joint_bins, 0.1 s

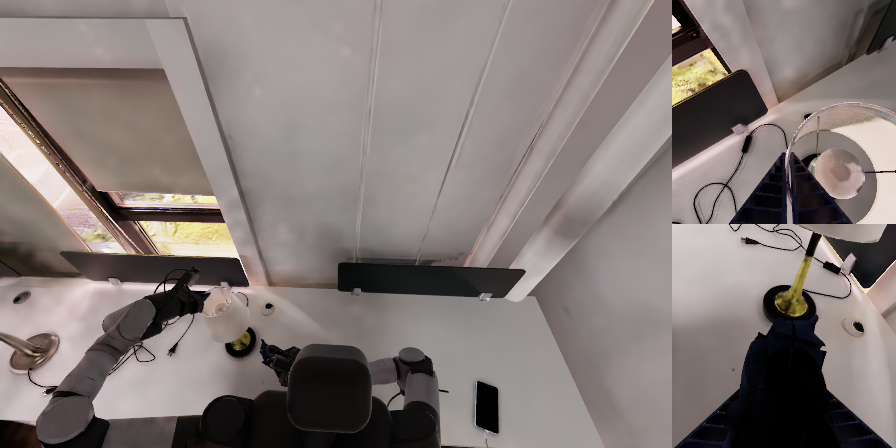R joints -57 -25 78 -120 169 -58 124, 274 185 152, 36 74 -57, 93 -28 23, 56. L joints 98 97 95 -102 -38 -37 -38, 422 435 365, 68 -31 -66, -49 -86 -11, 6. Camera -79 -41 1293, 68 3 -73, 5 -100 0

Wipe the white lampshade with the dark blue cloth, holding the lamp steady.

123 126 130 121 131 126 123 39 128 128 128 128 128 128 128 0
